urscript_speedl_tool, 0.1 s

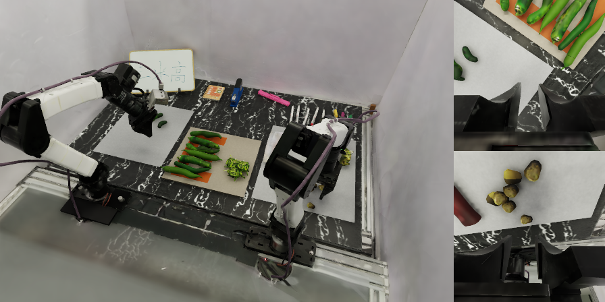R 268 761 550, 5 100 7, 88 -1 -47, 40. L -276 699 772, 55 82 17, 30 0 -96, 27. Camera 829, -1 72 69, 100 1 0

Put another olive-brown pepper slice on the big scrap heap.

speedl(in_tool([-0.007, -0.003, 0.010, 0.03, -0.02, 0.01]), a=5) # right
rq_move(138) # right
speedl(in_tool([0.000, 0.000, 0.000, 0.00, 0.00, 0.00]), a=5) # left
rq_move(174) # left
